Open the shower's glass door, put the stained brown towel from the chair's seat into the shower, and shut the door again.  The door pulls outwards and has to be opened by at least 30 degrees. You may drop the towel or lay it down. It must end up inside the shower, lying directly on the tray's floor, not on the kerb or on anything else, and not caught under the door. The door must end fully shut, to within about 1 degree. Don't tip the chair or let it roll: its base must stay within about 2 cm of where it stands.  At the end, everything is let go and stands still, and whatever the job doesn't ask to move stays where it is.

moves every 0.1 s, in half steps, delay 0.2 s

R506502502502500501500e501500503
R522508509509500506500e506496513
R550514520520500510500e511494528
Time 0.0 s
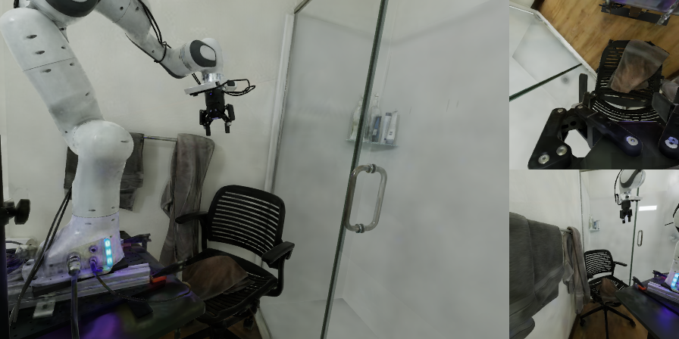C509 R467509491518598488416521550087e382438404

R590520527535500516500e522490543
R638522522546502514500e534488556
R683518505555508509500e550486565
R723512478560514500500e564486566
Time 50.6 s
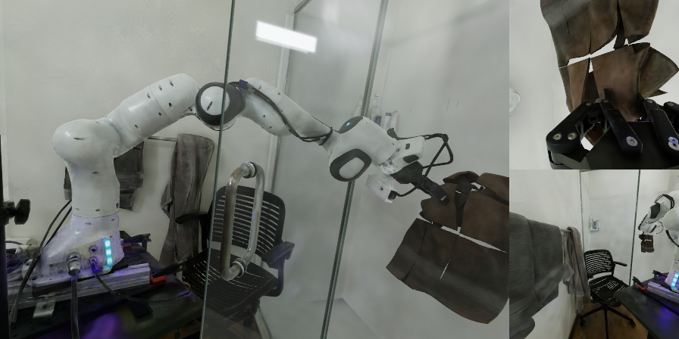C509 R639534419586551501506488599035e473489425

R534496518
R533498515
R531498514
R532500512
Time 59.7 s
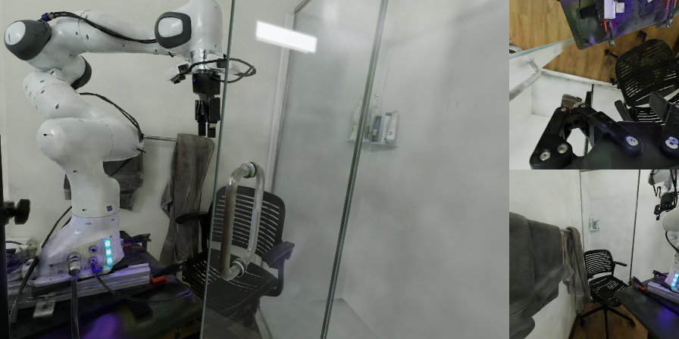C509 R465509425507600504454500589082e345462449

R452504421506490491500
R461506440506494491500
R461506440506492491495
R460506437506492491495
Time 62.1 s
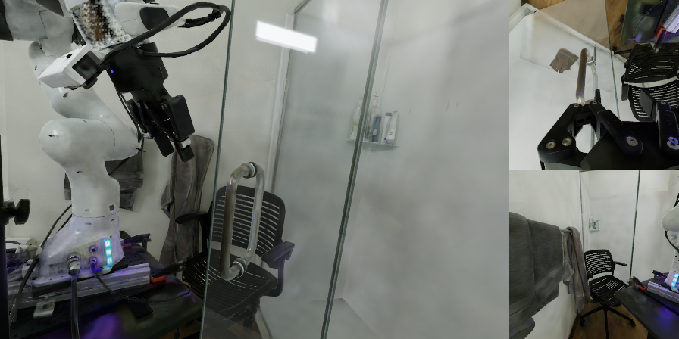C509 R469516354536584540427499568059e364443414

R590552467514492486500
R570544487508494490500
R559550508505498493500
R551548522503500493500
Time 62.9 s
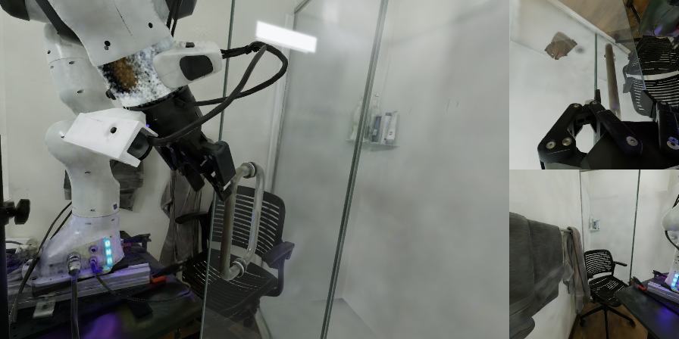C509 R484528349537579548422498563058e384437403

R527528530505504493500
R526526527505504493495
R525522525503504493495
R525522525503504493500
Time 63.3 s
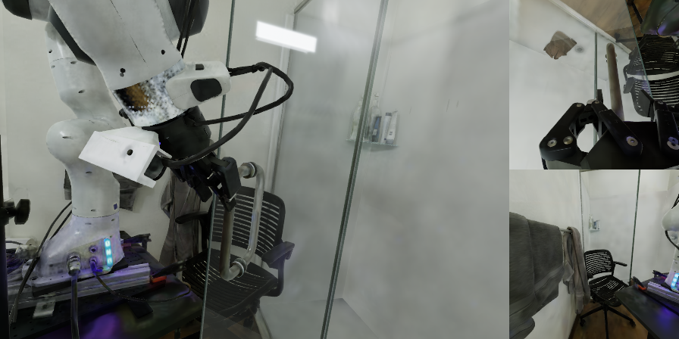C509 R487532352538579549422498563053e386437403

R522520526503504493500
R522520526503504493500
R524520527503504493500
R524520527503504493500
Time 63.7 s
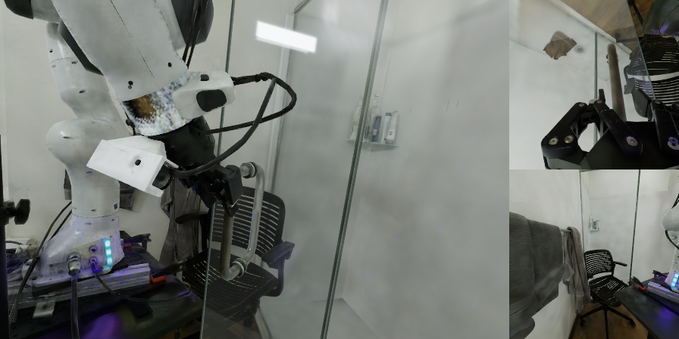C509 R488535353538579548422498563049e387437403

R521516523503504493500
R518512520503504493500
R515506517503504493500
R515504517503504493500
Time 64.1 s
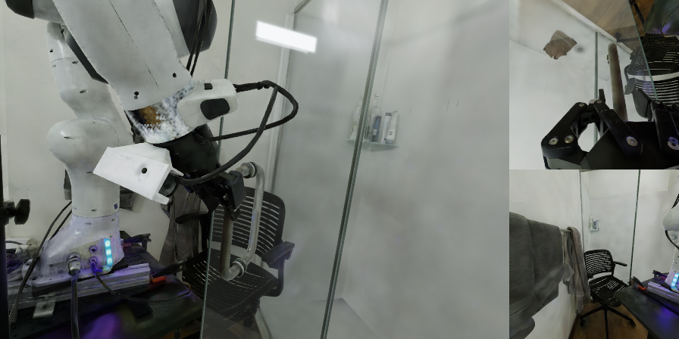C509 R489537355538579549422499563049e387437402

R515504517503504493500
R515504517503504493500
R511504515502502494500
R508500512
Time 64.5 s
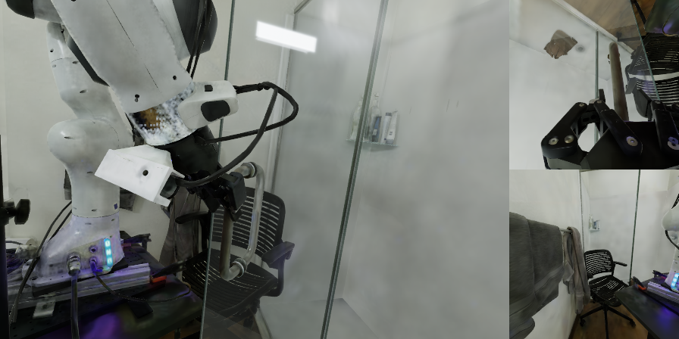C509 R490537355540578549423499564049e388437402

R503496508
R500494504
R499494502
R499494502
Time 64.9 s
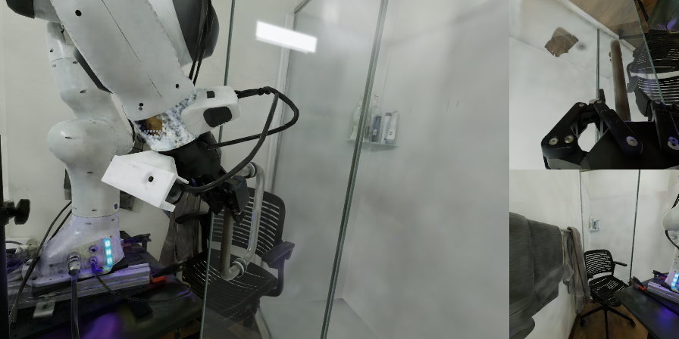C509 R491538356541577549423500564049e387437402

hold
hold
hold
R498504499
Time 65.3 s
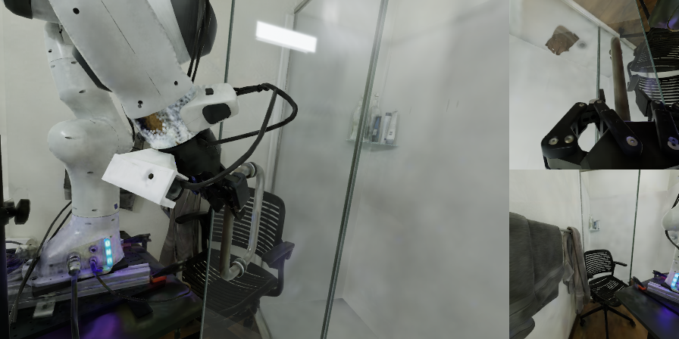C509 R491537357542577549423501564049e386437402

R499504497
R499502497
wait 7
R502502505501502503490
R506502513501502503490
R506502513501502503460
R506502513500502500461
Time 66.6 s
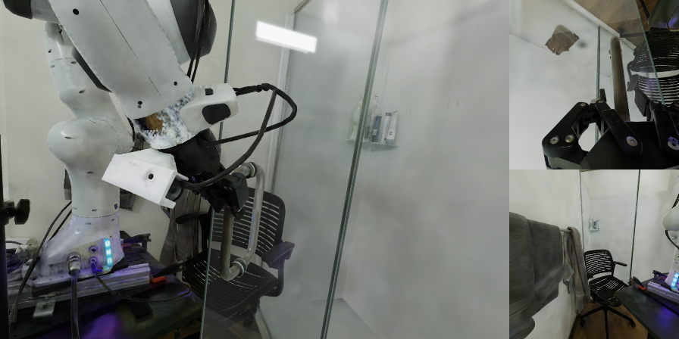C509 R491537357542577549423501564039e386437402

R505502510500502500464
R503500510502502501474
R502498507502502501479
R501498509502502501479
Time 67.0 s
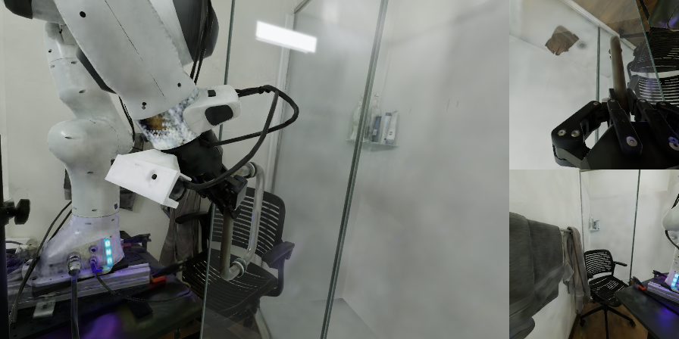C509 R492537358541577549423501564020e386437402

R501498509502502501479
R501498509
R501498509
R501498509
R501498509
R507498520
R513498533500502500490
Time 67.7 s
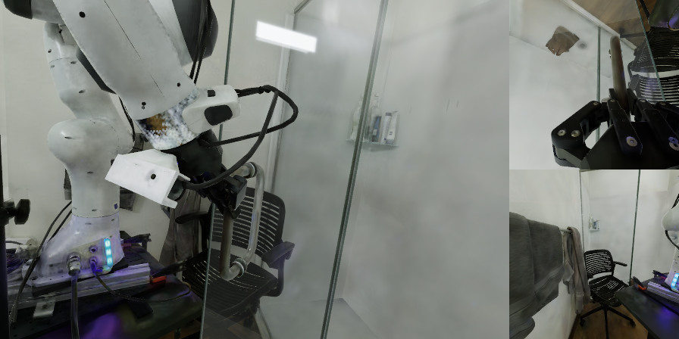C509 R492537358542577548424500565020e386437403

R519498544
R524498554
R528498565503500499490
R530498570
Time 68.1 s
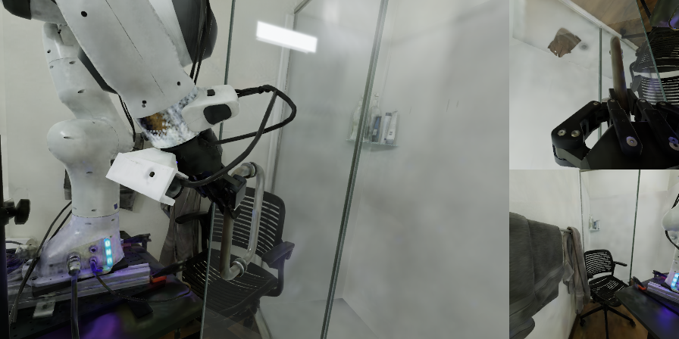C509 R492537358543578546426501567020e384437403

R535498576
R538498579504498500490
R541498583
R544498586
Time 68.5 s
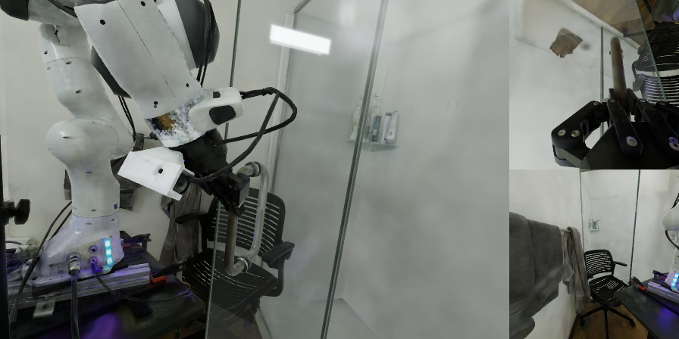C509 R494537363543578545427501569020e382438404

R548498592503496497490
R551498595504498495490
R554498597504498495490
R558498598504498495490
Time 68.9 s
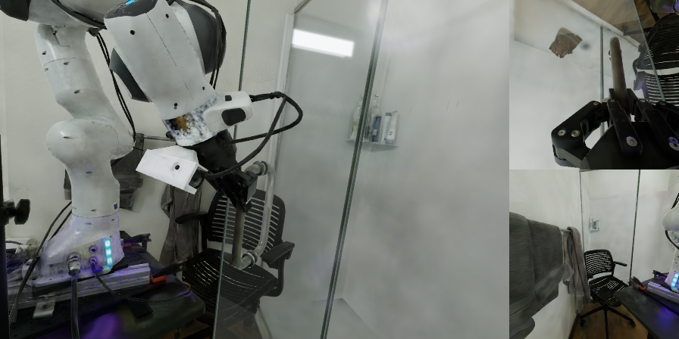C509 R498537370544579544429500570020e380438405

R560498599504498495490
R561498597
R562498593503498497490
R562498589
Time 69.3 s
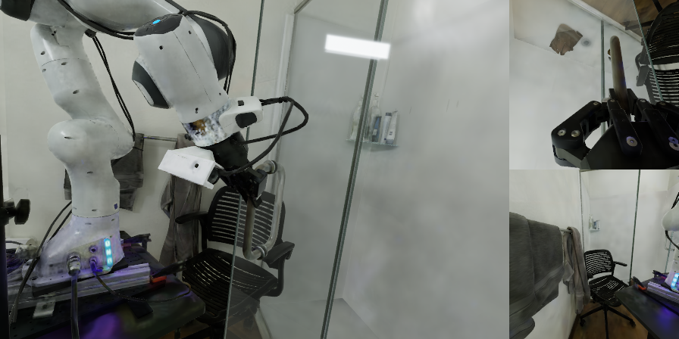C509 R504537381546578543431500572020e380438406

R561498586503498499490
R562498582
R564498583503498499490
R567498582
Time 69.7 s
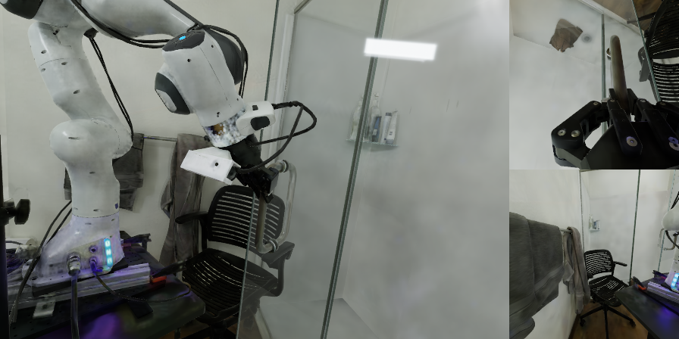C509 R511537391547577542433500574020e382437407

R570498584501498498490
R574498585
R578498585500496500490
R582498586502496501490
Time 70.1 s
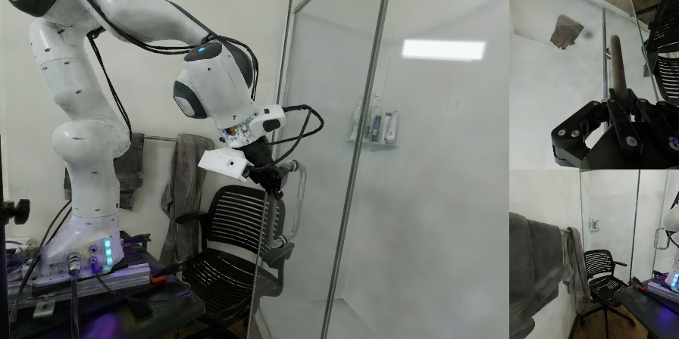C509 R518537399549577541436501577020e386437407

R588498588
R590498587502496501490
R595498587
R597498586502496501490
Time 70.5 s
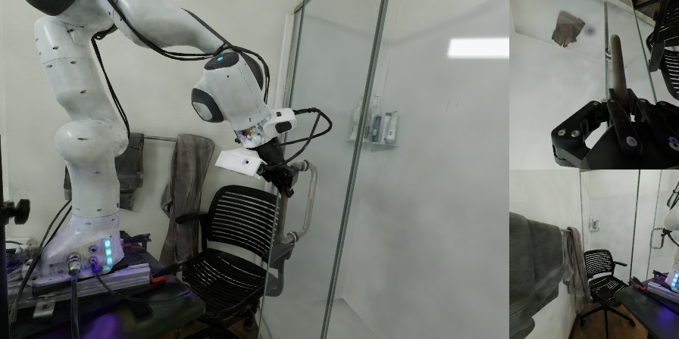C509 R527538408551577539438501579020e393436409

R602498585502496501490
R604498584502498501490
R608498581
R610498580501498498490
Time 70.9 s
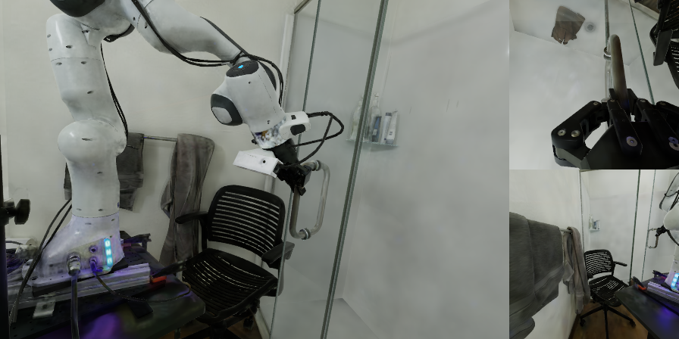C509 R537538417551577538440500580020e402436412

R612498576501498498490
R614498575501498498490
R616498571501498498490
R617498570501498498490
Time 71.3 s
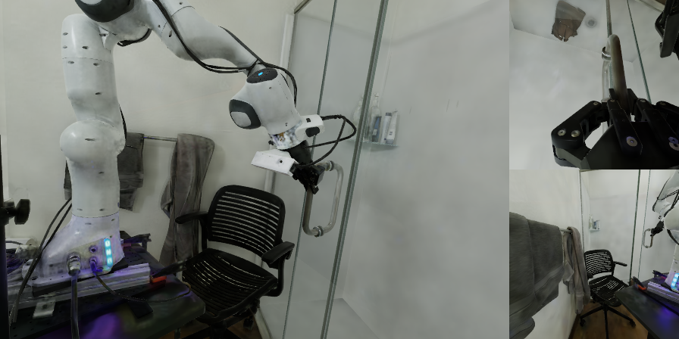C509 R548538426552577536443500582020e412437416

R620498567501498498490
R621498563501500498490
R617498557
R612498553499498497490
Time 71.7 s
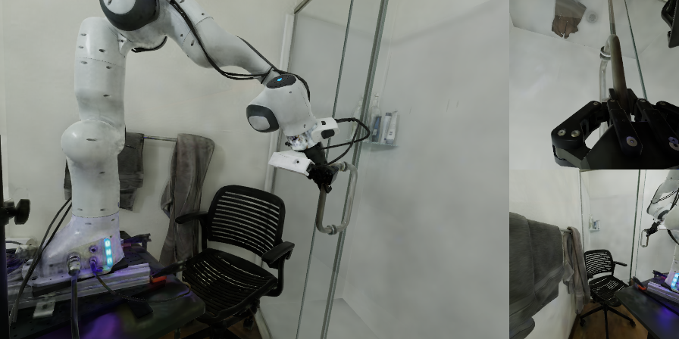C509 R561538433553577535446499584020e423439420

R588498539
R577498533
R567498526496496499490
R554498521496494499490
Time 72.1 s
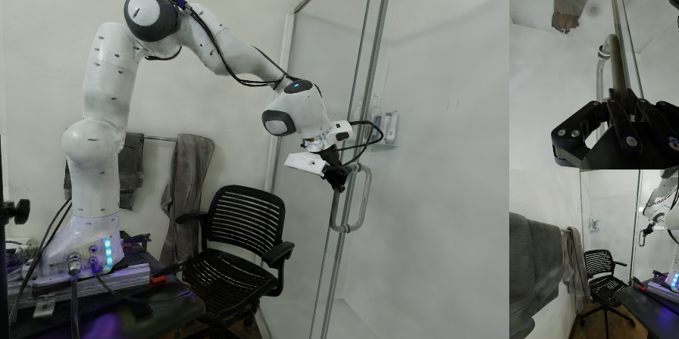C509 R572538439555576534448499585020e431443424

R548498519496494500490
R544498515496494500490
R542498514496494500490
R536498512496492499490
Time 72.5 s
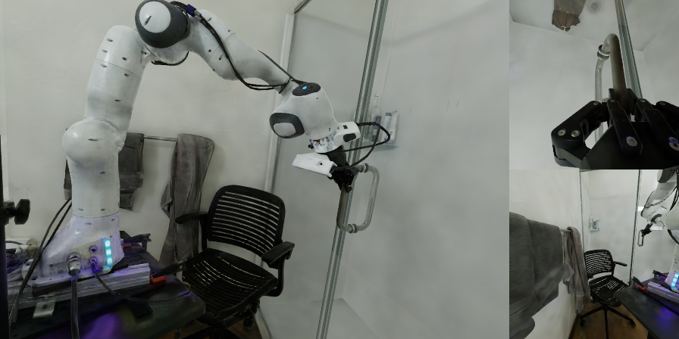C509 R578538441555576534449498586020e436445426

R536498512496492499490
R536498512496492499490
R534498511496492499490
R532498511496492500490
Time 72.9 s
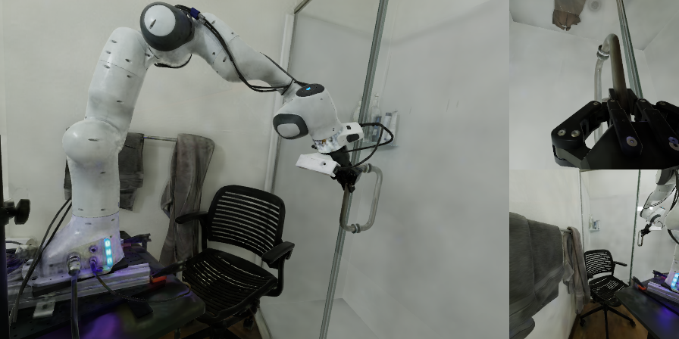C509 R580538442555576533450498587020e438446427

R531498510496492500490
R527498508496492500490
R521498506496490500490
R517498505496490500490
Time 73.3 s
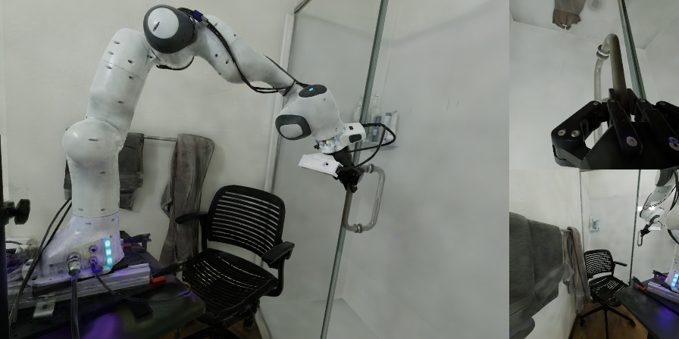C509 R582538443556576533451498587020e439447427

R516498504496490500490
R514498503496490500490
R514498503496492500490
R510498502498492499490
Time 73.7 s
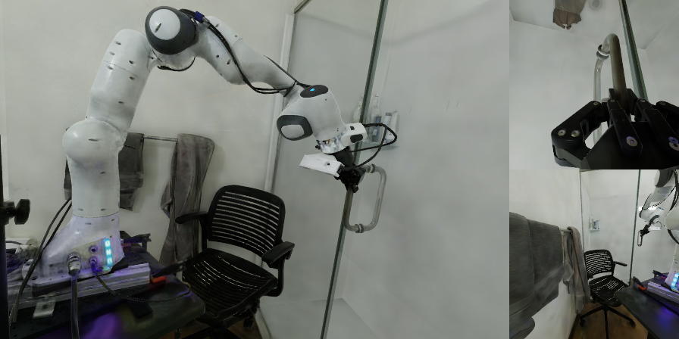C509 R583538443555577533450499586020e440448428

R510498502
R510498502499498497529
R510498502499498497529
R510498502499498497529
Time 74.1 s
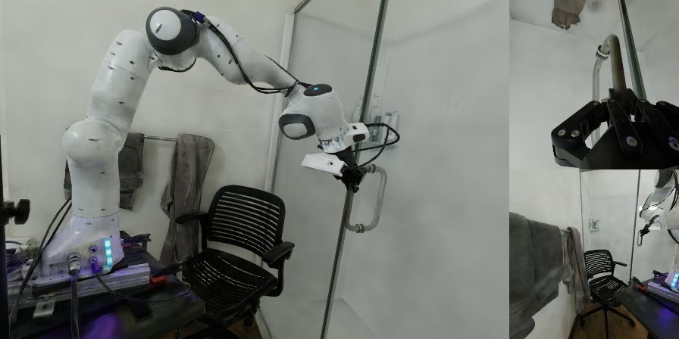C509 R584538443554577534448499585020e440448428

R503508499500500500520
R493522495499502502511
R490524494
R490516494
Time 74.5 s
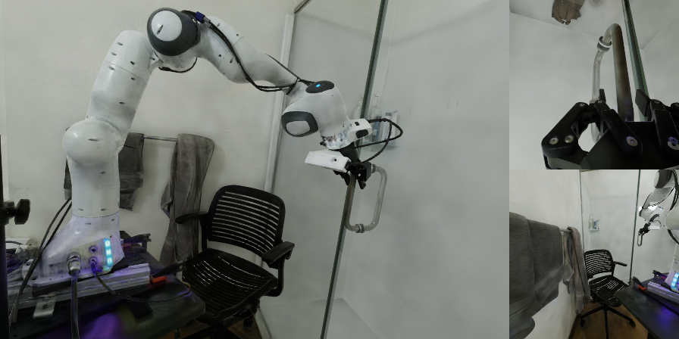C509 R586535445555576534446500584050e441449428

R491506494
R491500494
R491496494
R493496497
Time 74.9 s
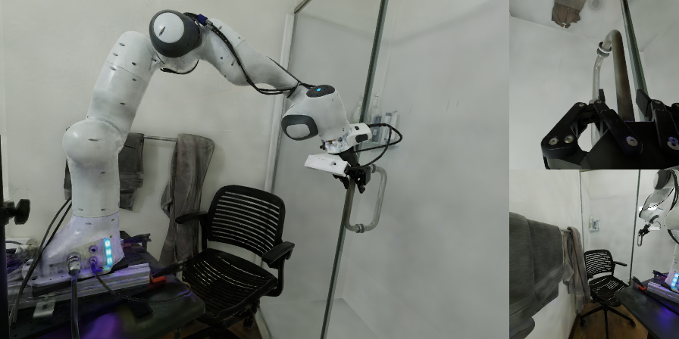C509 R586538444554577534447500585050e442449428

R493496497
R492494499
R470462488500500500507
R447430475500498500507
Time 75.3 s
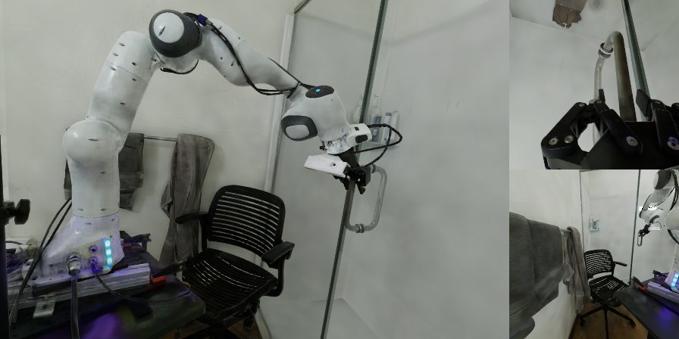C509 R586538443555577533448500585050e441448428

R429404461500498500511
R412390455501498503506
R403388457502500505511
R398392458503500508507
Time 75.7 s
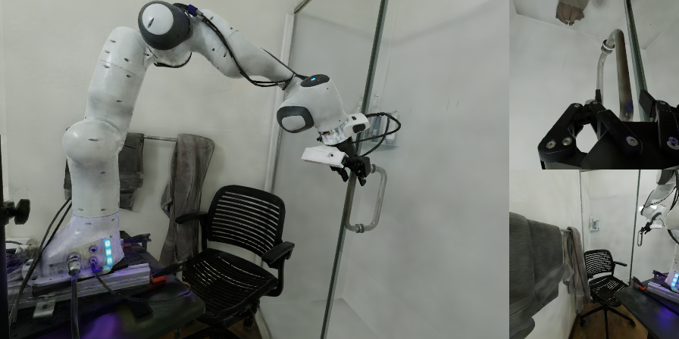C509 R580527438557575533447503585063e433444424

R420428473503500510505
R445464487503500510500
R469494496501500509500
R487512499499502508500
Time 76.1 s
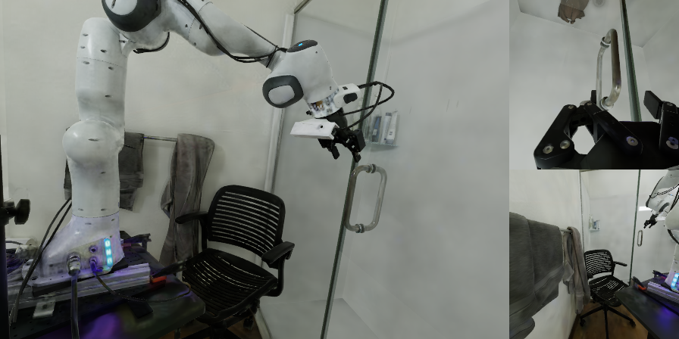C509 R569512433557574535447502584070e420438419

R496514499499502508500
R500510500497502507500
R502504501500502506500
R504500500
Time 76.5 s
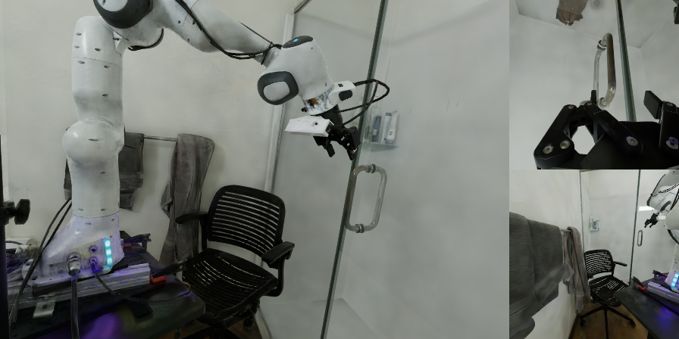C509 R567513433556576534446501584070e417438418

R506498500
R509496499
R510496497
R510496497
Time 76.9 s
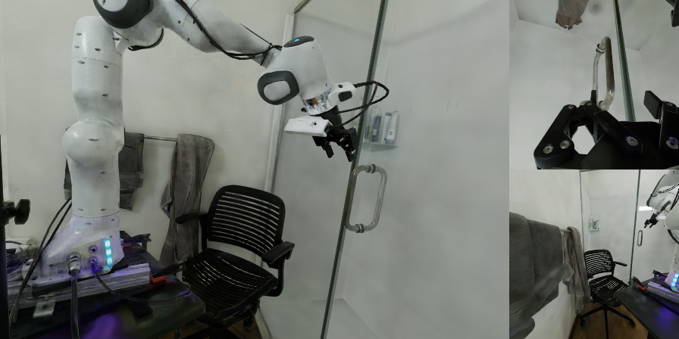C509 R567514433554577534447500585070e417438418

R507498498
R506500500
R504502501
hold
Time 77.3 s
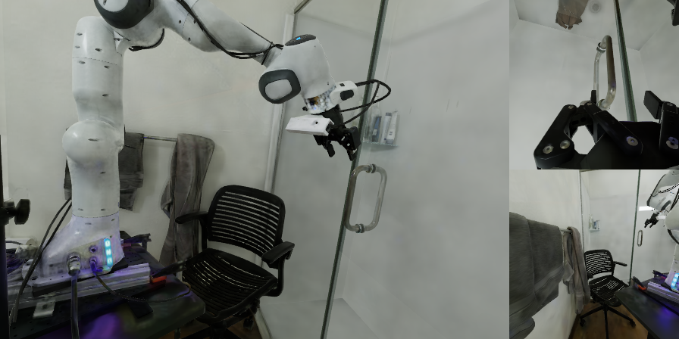C509 R568513433554577534447500585070e418438418

hold
hold
hold
hold
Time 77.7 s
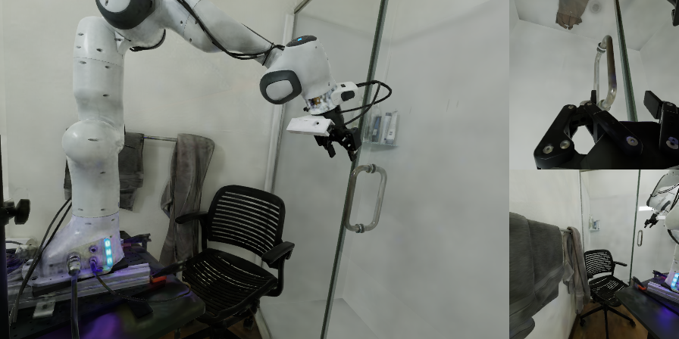C509 R568514433554577534447500585070e419438419

hold
hold
hold
hold
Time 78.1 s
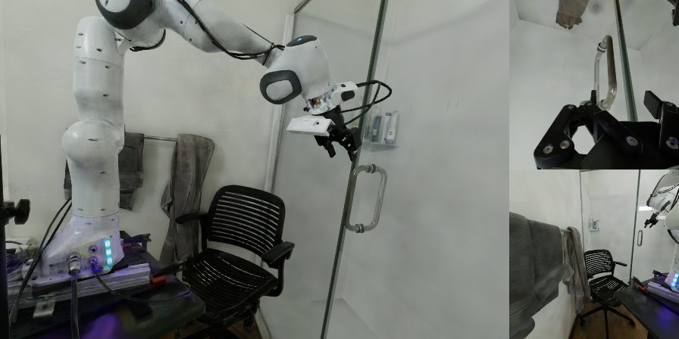C509 R568514433554577534447500585070e419438419

hold
hold
hold
hold
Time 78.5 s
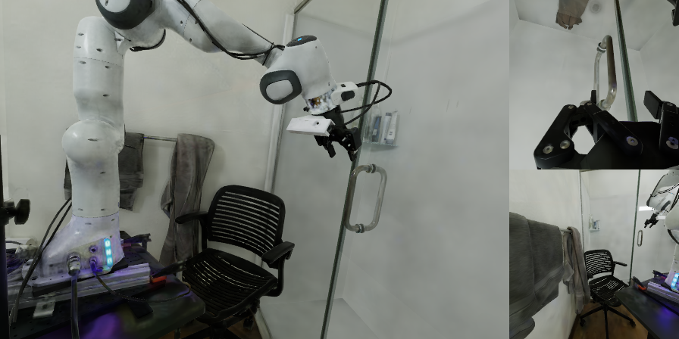C509 R568514433554577534447500585070e419438419

hold
hold
hold
hold
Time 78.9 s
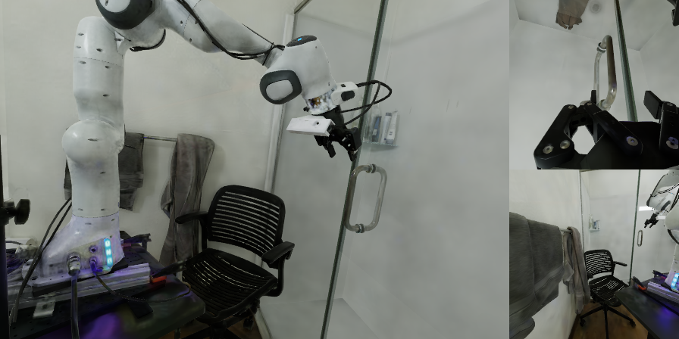C509 R568514433554577534447500585070e419438419

done
